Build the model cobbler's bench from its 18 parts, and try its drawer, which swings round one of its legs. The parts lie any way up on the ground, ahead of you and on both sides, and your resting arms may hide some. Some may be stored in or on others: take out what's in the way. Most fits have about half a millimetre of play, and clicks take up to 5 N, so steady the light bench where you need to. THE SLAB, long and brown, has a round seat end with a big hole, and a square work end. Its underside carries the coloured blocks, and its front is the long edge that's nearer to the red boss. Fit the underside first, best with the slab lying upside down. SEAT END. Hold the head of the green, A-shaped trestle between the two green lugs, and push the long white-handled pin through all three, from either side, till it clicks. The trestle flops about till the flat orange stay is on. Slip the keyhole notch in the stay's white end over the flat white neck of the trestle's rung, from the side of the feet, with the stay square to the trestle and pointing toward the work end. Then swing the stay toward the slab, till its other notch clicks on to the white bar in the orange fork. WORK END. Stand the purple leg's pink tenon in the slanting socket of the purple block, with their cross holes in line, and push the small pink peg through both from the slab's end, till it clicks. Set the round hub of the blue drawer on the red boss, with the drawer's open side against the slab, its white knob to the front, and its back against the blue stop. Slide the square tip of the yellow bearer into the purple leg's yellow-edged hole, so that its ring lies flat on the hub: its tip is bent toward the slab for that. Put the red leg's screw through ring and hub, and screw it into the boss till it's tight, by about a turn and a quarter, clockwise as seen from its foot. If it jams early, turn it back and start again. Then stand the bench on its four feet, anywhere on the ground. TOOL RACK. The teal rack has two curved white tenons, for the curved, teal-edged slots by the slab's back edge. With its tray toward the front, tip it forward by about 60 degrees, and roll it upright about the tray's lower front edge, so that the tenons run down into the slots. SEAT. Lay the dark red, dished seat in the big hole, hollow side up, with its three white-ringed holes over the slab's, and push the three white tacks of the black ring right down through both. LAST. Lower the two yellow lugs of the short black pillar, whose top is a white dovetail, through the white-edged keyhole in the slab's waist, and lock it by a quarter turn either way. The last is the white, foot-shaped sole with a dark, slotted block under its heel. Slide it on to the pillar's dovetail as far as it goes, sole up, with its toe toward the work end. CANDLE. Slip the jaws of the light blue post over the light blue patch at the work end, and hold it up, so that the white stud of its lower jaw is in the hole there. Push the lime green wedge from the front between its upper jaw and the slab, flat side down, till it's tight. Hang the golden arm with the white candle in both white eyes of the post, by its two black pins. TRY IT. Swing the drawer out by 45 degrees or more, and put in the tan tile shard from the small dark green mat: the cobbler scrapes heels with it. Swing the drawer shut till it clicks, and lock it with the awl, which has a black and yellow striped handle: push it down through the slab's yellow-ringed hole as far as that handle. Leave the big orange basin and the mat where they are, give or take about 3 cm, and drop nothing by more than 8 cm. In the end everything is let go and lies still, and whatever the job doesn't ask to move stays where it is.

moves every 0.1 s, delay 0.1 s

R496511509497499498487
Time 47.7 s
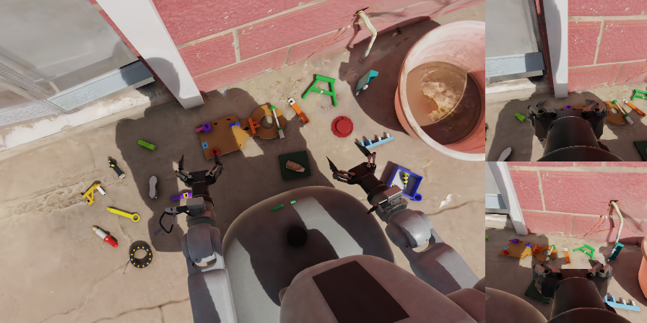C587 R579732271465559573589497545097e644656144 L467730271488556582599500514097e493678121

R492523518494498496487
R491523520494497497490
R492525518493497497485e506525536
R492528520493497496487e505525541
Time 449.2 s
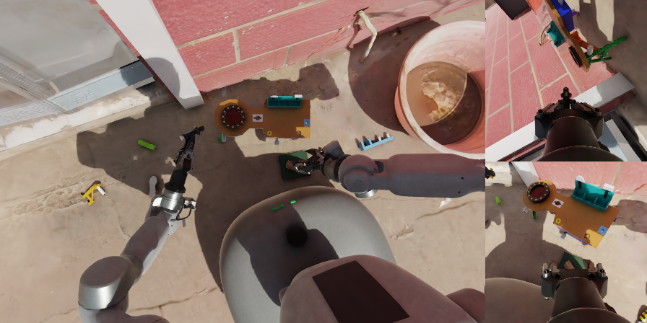C587 R550756267468592522583516554066e657649248 L464733287536491593455586525016e430654188

L517498507506512514490e504502506
L515499508507511513490
L517498508506513513490
L517499508506513514490
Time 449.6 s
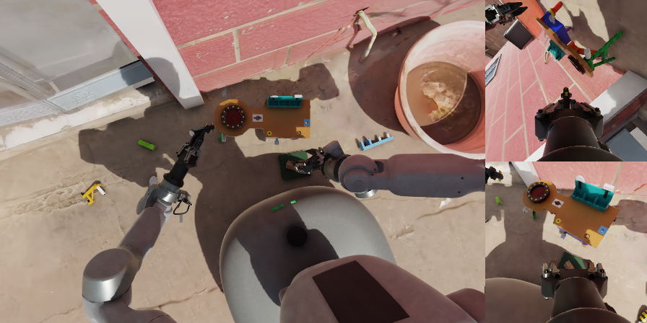C587 R550756267468592522583516554066e657649248 L472732289554492584446573542016e432654192

L516499507506513514490
L519500506506513514490e503497511
L517500507506513514490e502497510
L515499509506512513490
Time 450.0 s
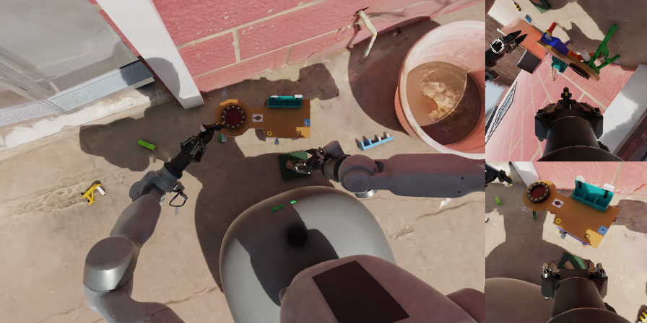C587 R550756267468592522583516554066e657649248 L481733291573500569443555561016e434652199

L516498510506512513490
L517500508505513513490
L518502506505514513490
L518502507505514514490e504492515
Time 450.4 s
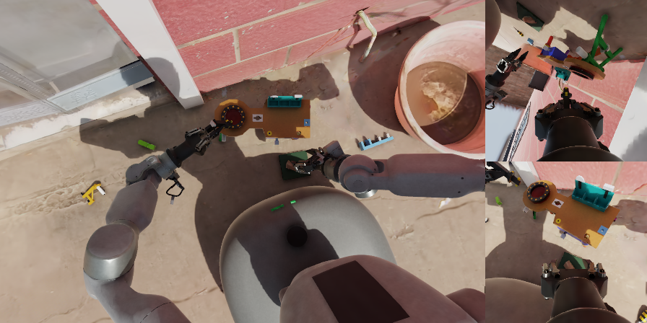C587 R550756267468592522583516554066e657649248 L488732293583508556446542574016e435649205

L517502507505513514490e503491513
L516498511505512512490
L519499509505513512490
L519502507504514513490
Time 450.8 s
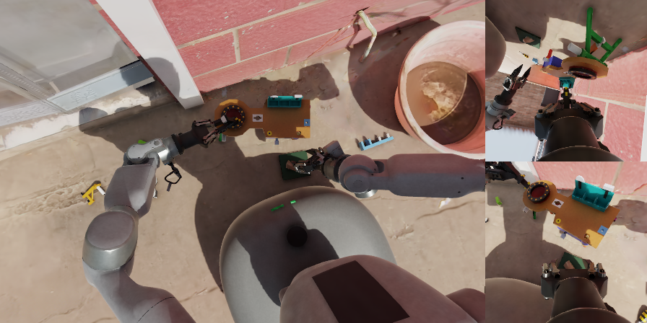C587 R550756267468592522583516554066e657649248 L497734296590523538457525587016e437644214

L518503506504514514490
L518502507504513514490e506486517
L519502505504513513490e506487515
L520500508504513512490
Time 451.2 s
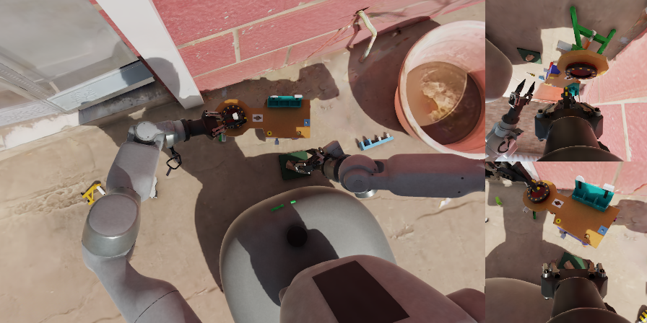C587 R550756267468592522583516554066e657649248 L503736297589540522471512595016e441637222

L521501508503514513490
L519503506503514514490
L519504505503514514490
L518506505503513513490e515491517
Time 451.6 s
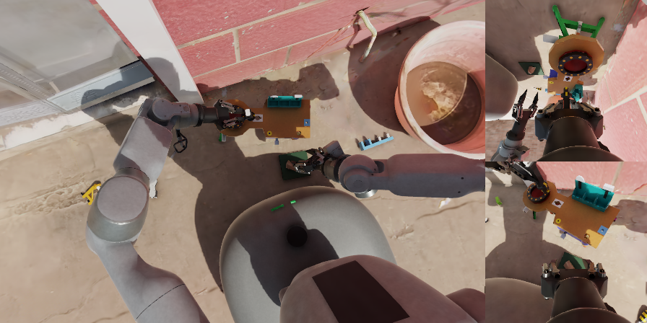C587 R550756267468592522583516554066e657649248 L511737300582557506490504599016e446631230

L516507504502511511490e514496512
L513504505502507507490
L507505505502504504490
L501507503
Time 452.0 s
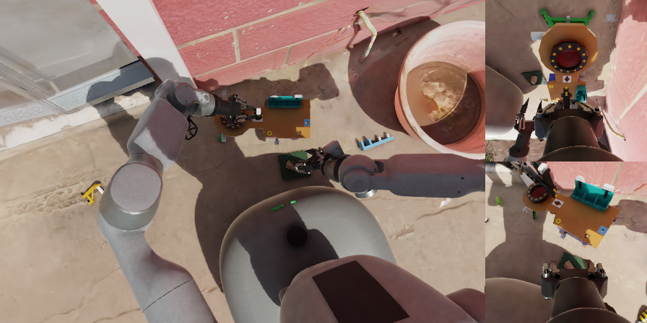C587 R550756267468592522583516554066e657649248 L516740301576565499501501600016e451630235

L499510500
L500510499
L501509499500501501490
L501508500e502511496
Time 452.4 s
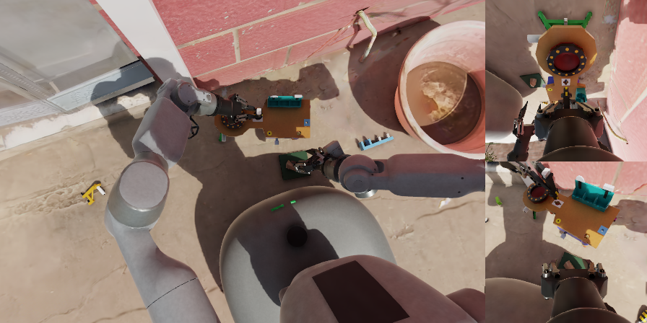C587 R550756267468592522583516554066e657649248 L516743301575567498502500600016e453632236

L501506500e500511495
L501502501
L499500502
hold
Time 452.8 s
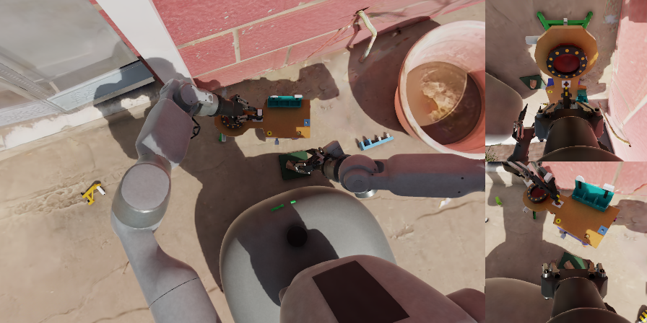C587 R550756267468592522583516554066e657649248 L517745301574567498503500600016e454635235

hold
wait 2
L499502500
L499503500
L500504500
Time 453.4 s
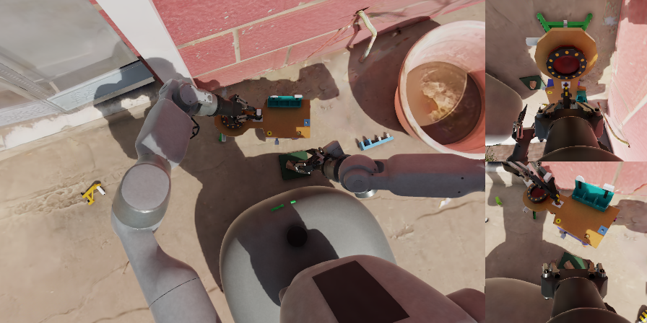C587 R550756267468592522583516554066e657649248 L516745301574567498502500600016e454635235

L502504500
L501504500
L501504500
L501502501e500507496
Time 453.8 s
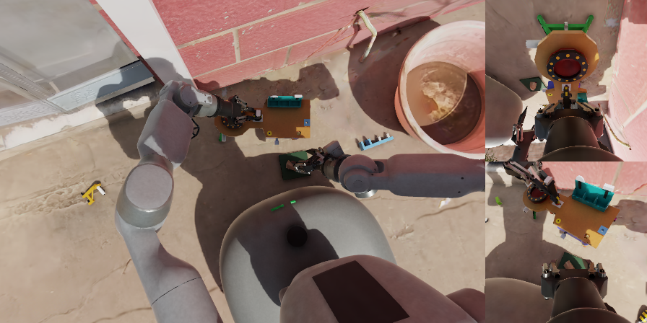C587 R550756267468592522583516554066e657649248 L516747301574567498503500600016e455637234

L502500501e499505497
L501498502
hold
hold
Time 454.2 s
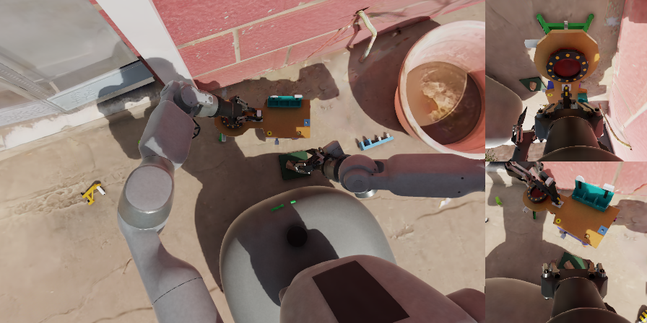C587 R550756267468592522583516554066e657649248 L516747301574567498503500600016e455638234

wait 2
L500501501
L500503501
L501505500
L502505499
L502505499
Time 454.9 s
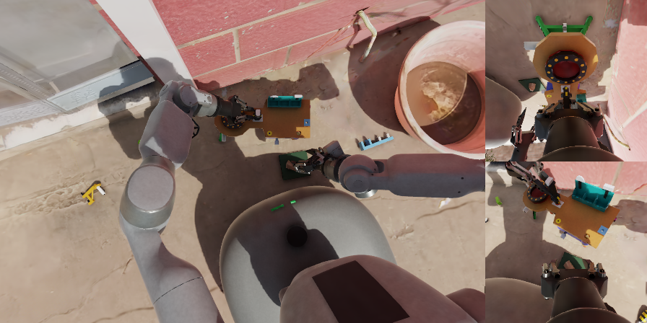C587 R550756267468592522583516554066e657649248 L516748302574567498503500600016e456639234

L502506499
L502506498
L501506497e500507496
L501506497e500507496
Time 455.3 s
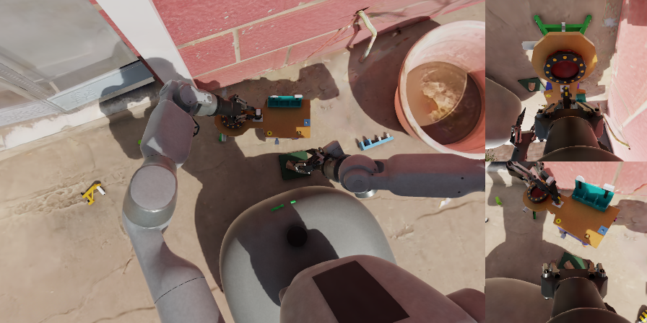C587 R550756267468592522583516554066e657649248 L516748302575567498503499600016e457640234

L501506497
L500506496
L500506496
L500506496
L500506496
L500506496
L500506496
L500506496
L500506496
L500506496
L500503496
L500500496
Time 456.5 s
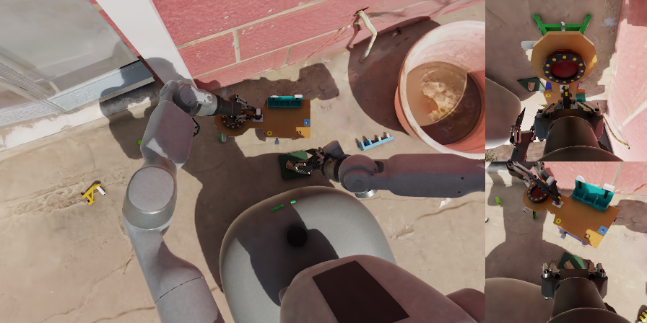C587 R550756267468592522583516554066e657649248 L516748302575566499502499600016e456641233

L501497496
L501494497
L501495499
L500498499
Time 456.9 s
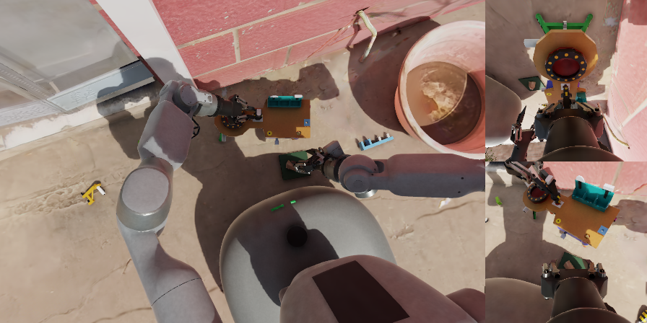C587 R550756267468592522583516554066e657649248 L516746302574567499502500600016e454639233

L500501498
L499501498
hold
hold
hold
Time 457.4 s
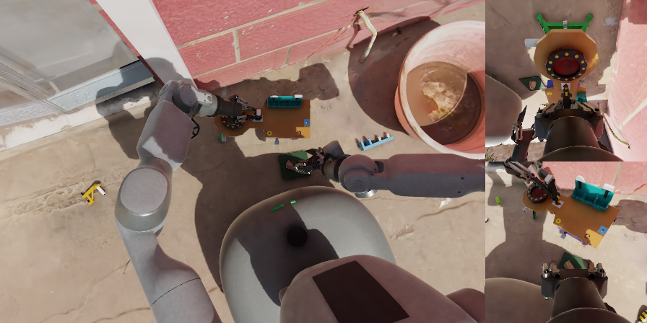C587 R550756267468592522583516554066e657649248 L516746301574567498502500600016e454639233

hold
L501502500
L501504500499501500490
L501504500
L501502500
hold
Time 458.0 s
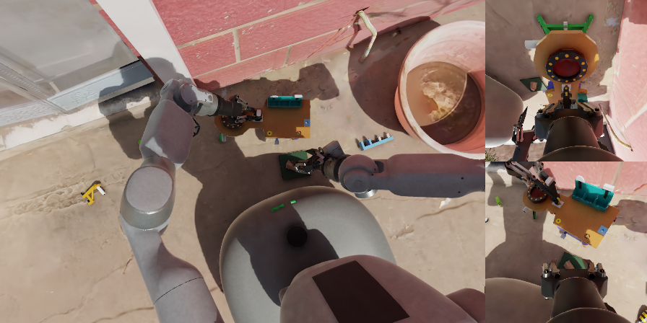C587 R550756267468592522583516554066e657649248 L516748301574567497504501600016e456640233

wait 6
L501502500501500499490
L501503500
L500505500
L500504501
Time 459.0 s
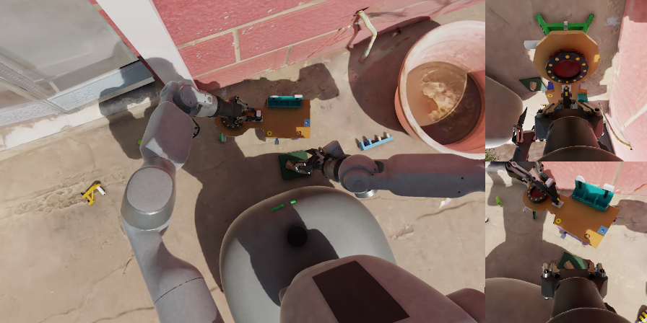C587 R550756267468592522583516554066e657649248 L516748301575566498503500600016e456641233

L501504500
L500504500
L500502500e501507497
Le500506497
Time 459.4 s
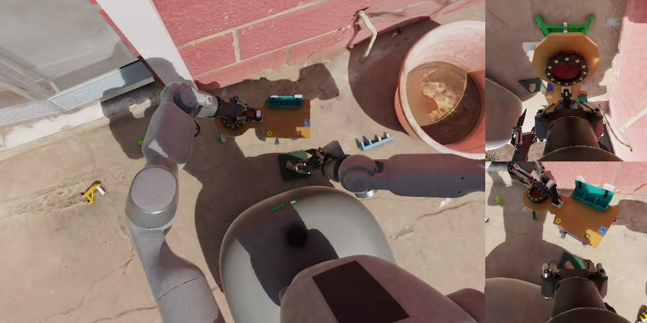C587 R550756267468592522583516554066e657649248 L516750301575566497504500600016e457642233

hold
hold
hold
L500504500
L500507500
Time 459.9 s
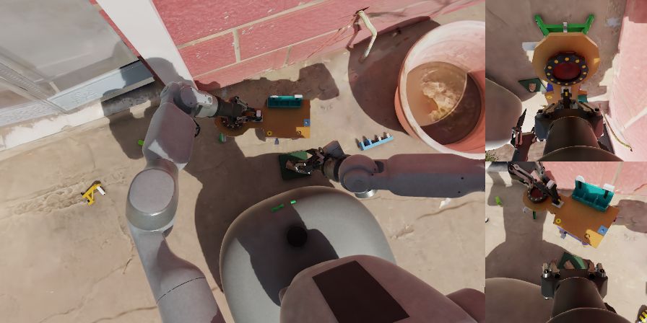C587 R550756267468592522583516554066e657649248 L516750301575566498503500600016e458644232

L500508500
L500507500
L500506500
L500506500
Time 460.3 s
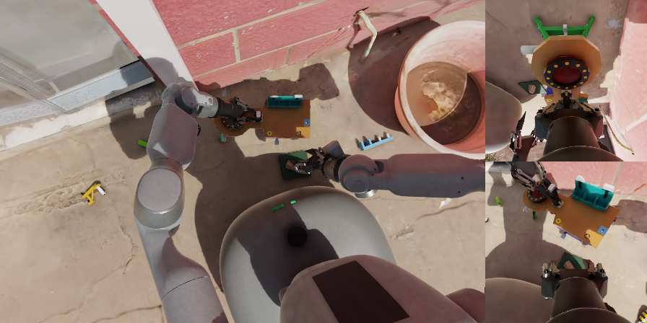C587 R550756267468592522583516554066e657649248 L516753301575566497504500600016e460646232

L500504500
L500502500
L500502500
L500502500
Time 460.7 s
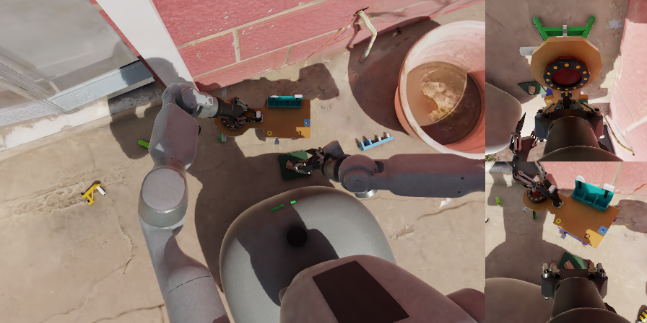C587 R550756267468592522583516554066e657649248 L516753301575566497504500600016e461646232

L500502500
L500502500
L500502500
L500502500
L500502500
L500502500
L500502500
L500502500
L500502500
L500502500500491500490
L500502500500483500490
L501501498500481501490
L501501499500481502490
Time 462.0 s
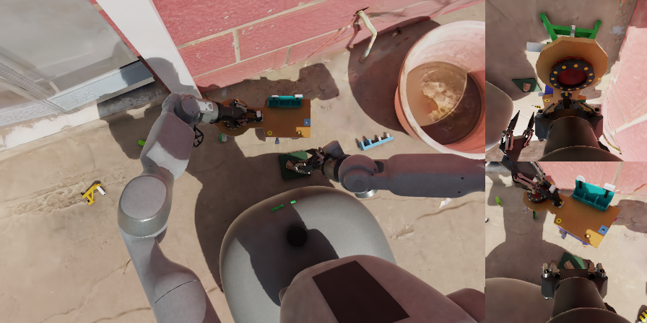C587 R550756267468592522583516554066e657649248 L516753302574566512485500599016e450643227

L501501498500481501490
L500501499500481500490
L500501499500481500490
L500501499500480501490
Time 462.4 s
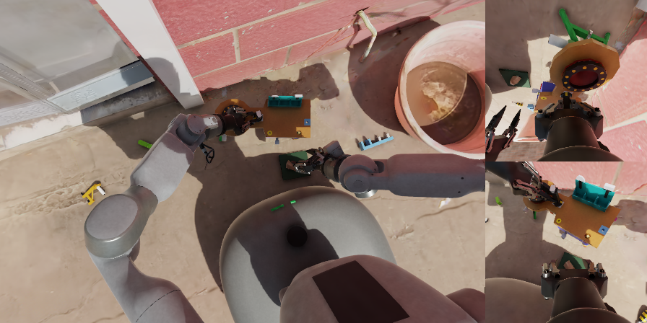C587 R550756267468592522583516554066e657649248 L516753302569566529461500592016e440641219

L500501499500480501490
L500501499500481500490
L500501499500481500490
L500501499500481501490e496504491
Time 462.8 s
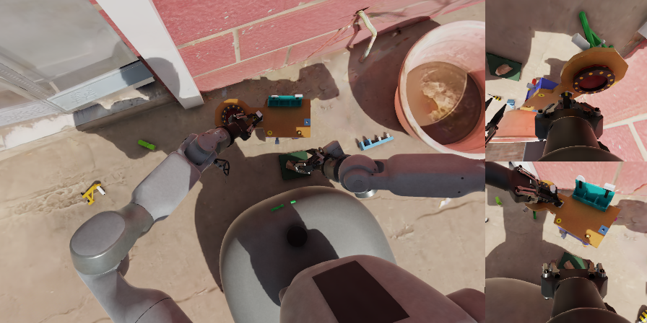C587 R550756267468592522583516554066e657649248 L516753302558566547437500577016e434642212

L500501499500481501490e499505493
L500501499500481500490
L500501499499481500490
L500501499499481500490
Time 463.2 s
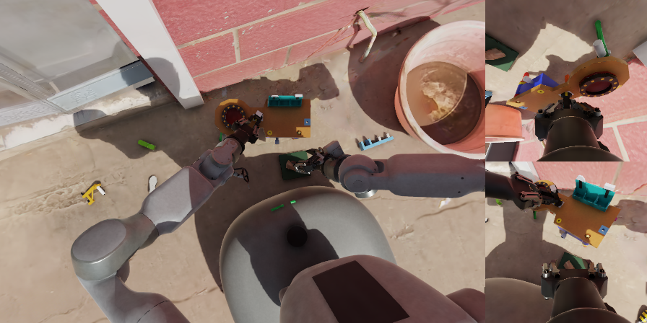C587 R550756267468592522583516554066e657649248 L516753302542567562417500556016e434645208

L499501500500481501490
L499501500500481501490
L499501500500480500490
L499501500500480500490
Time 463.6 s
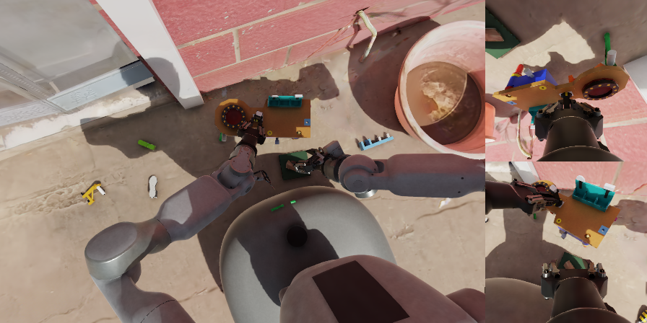C587 R550756267468592522583516554066e657649248 L516753302523567571405499531016e438652206

L499501500500481500490e518517505
L499501500500481500490e520516507
L499501500500489500490
hold
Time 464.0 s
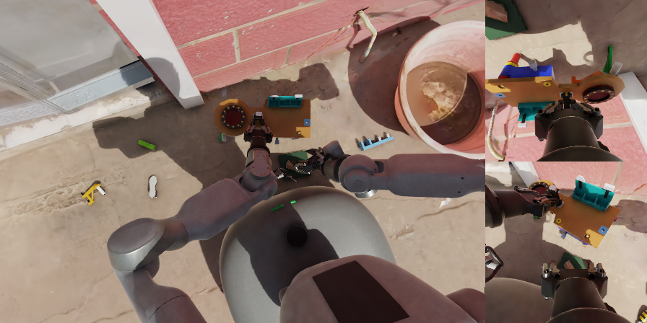C587 R550756267468592522583516554066e657649248 L515753302503567574400499505016e444658208

hold
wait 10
L500501500500500500514
L501500500500500500514
L501500500500500500512
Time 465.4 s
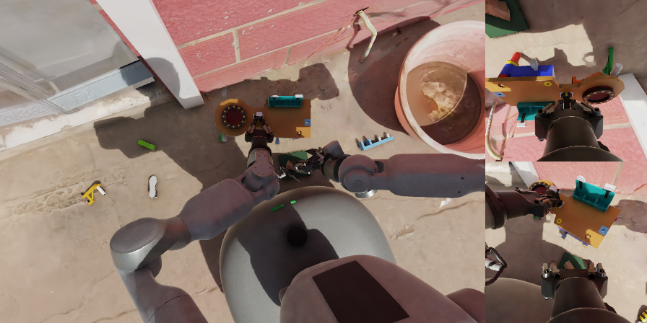C587 R550756267468592522583516554066e657649248 L515753302503567574400500504021e445659208

L502499500
L502499500
L501498500
L501498501
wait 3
R501495503 L500492492
R502491506 L500484483
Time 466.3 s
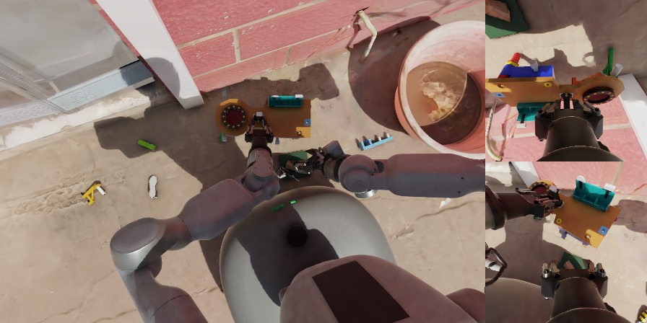C587 R551756267468592522583516554066e657649248 L515753302502567574400500504029e444659207

R502489509500499500500 L494482475499501500500
R503489508 L489484470498501500500
R502491506 L488488476498500500500
R501493505500499499500 L485497480496500499500
